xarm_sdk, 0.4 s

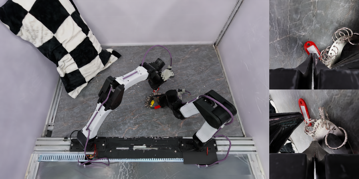R 299 -85 15, 73 36 -58, -53 -23 -82, 0. L 355 -96 24, 8 -45 -89, -94 -33 8, 0. Camera -167 14 956, 48 3 -88, 1 -100 -3
right.set_servo_cartesian([298.6, -84.9, 15.5, -125.2, 1.2, -64.6])
right.set_gripper_position(0)
left.set_servo_cartesian([354.9, -95.5, 23.6, 175.0, -26.5, -68.2])
left.set_gripper_position(0)

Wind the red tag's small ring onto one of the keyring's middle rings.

right.set_servo_cartesian([291.8, -87.8, 5.8, -127.3, 0.5, -64.1])
left.set_servo_cartesian([353.7, -95.3, 13.8, 175.4, -26.8, -68.5])
